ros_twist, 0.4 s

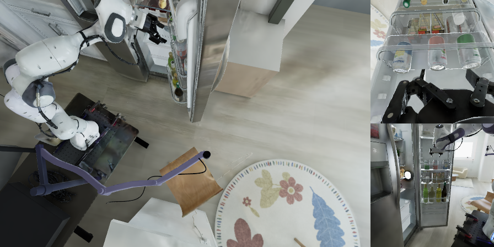R 293 686 1240, 54 45 -71, -64 77 0, 88. Camera 727 164 2054, -11 19 -98, 86 51 0

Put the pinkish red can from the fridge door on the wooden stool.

twist: {linear: {x: 0.002, y: 0.000, z: 0.000}, angular: {x: 0.00, y: 0.00, z: 0.00}}
gripper: {position: 0.088}
